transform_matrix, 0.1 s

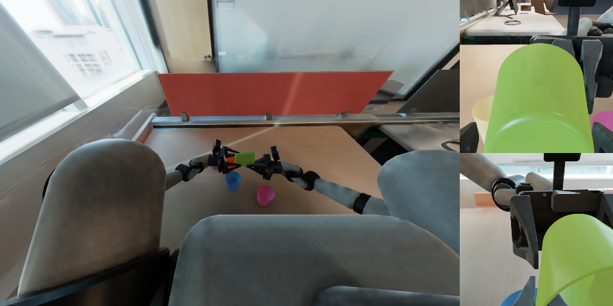R 417 -25 179, 7 100 2, 100 -7 0, 5. L 455 23 178, 1 -100 3, -100 -1 0, 71. Base. Camera 64 60 628, 69 0 -72, 0 -100 0
right matrix: -0.006 0.998 0.065 0.417 -0.019 -0.065 0.998 -0.025 1.000 0.005 0.020 0.179; gripper: 0.005
left matrix: -0.003 -1.000 0.010 0.455 0.034 -0.010 -0.999 0.023 0.999 -0.003 0.034 0.178; gripper: 0.071
base: 0.000 0.000 0.000

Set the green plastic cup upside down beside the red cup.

right matrix: -0.006 0.998 0.069 0.418 -0.018 -0.069 0.997 -0.025 1.000 0.005 0.019 0.179; gripper: 0.000
left matrix: -0.005 -1.000 0.008 0.454 0.032 -0.008 -0.999 0.023 0.999 -0.005 0.032 0.178; gripper: 0.061
base: 0.000 0.000 -0.001
